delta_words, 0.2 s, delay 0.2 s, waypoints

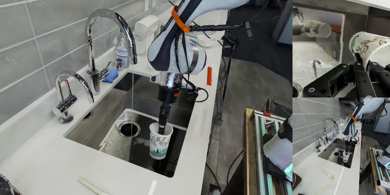R 93 526 500, -10 88 -46, -23 -47 -85, 7. Camera 708, 4 60 80, 100 -7 0

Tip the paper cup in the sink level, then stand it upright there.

R left 2 up 4 tipnear 1 tipleft 1 close 1
